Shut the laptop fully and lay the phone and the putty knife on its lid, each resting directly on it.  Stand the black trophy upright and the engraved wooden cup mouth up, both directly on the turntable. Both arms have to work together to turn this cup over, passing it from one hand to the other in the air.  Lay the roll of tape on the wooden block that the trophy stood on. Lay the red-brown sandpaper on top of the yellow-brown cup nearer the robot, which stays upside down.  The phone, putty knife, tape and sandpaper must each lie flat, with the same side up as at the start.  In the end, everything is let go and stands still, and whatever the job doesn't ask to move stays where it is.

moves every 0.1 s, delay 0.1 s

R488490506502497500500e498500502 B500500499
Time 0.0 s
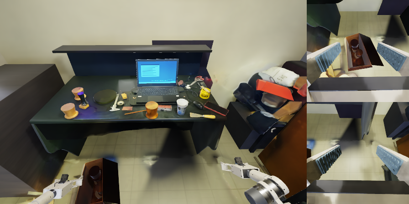C538 R608686349501577564600498501076e617635235 L389702336497574567600502502076e387638218 E500538

R457461518509491500500e493500508
R420425527517484501500e486499514
R390394523523477502500e480498520
R375371507528474503500e476497522
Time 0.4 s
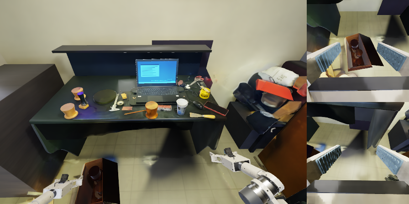C538 R582662356487563576598497519076e613635239 L389702336497574567600502502076e387638218 E500538

R428423498517485503500e486498513
R430421483517485504500e486497512
R404382461525478506500e478494519
R412384446525478508500e478494518
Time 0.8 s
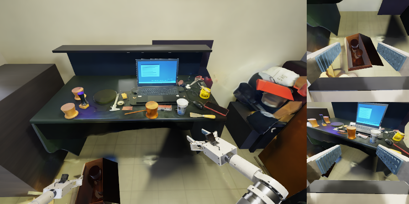C538 R543618351460534585589492545076e605634246 L389702336497574567600502502076e387638218 E500538

R440413449519483507500e482494513
R467450467511490504500e488496509
R488482487504497501500e495498504
R498497498
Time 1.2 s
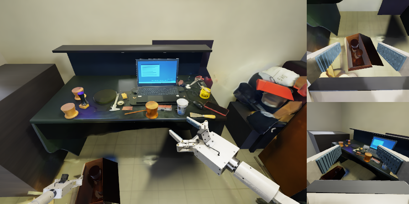C538 R521586333441510580579486560076e598632251 L389702336497574567600502502076e387638218 E500538

hold
hold
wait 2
L496497503500499501500e501500502
L487487513501497503500e503501510
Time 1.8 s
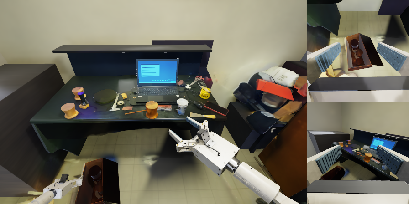C538 R521586333440510580578486560076e598632251 L388702336496574567600503503076e388638220 E500538

L475473526502495506500e506501521
L464460535503493508500e509500530
L456448539504490509500e512498538
L451438538503487509500e515495546
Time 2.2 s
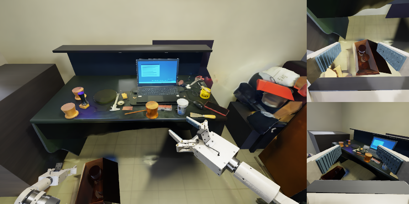C538 R521586333440510580578486560076e598632251 L372686349480570568598514514076e391637232 E500538

L450430532503485507500e516490551
L450425523502483505500e518485554
L455425512501482502500e519479556
L463428501500482499500e520473555
